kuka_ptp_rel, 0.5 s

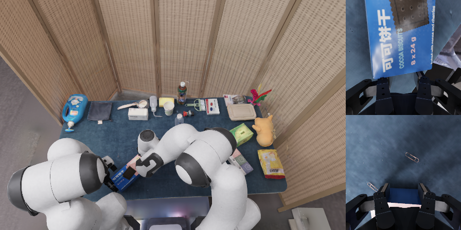R joints 29 23 14 -137 -6 164 46, 368 119 34, 3 11 -99, -69 -71 -10, 50. L joints 43 -4 -27 -173 -30 148 43, 208 285 35, -23 -31 -92, -66 -65 38, 38. Camera -89 -22 1199, 56 -2 -83, 0 -100 2

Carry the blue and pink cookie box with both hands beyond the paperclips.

R: PTP_REL {A1 -0.03, A2 -2.16, A3 0.86, A4 -0.51, A5 0.92, A6 -1.59, A7 0.04}
R: GRIP(50.0)
L: PTP_REL {A1 -0.55, A2 -4.12, A3 -0.69, A4 0.00, A5 -0.88, A6 -3.94, A7 -0.76}
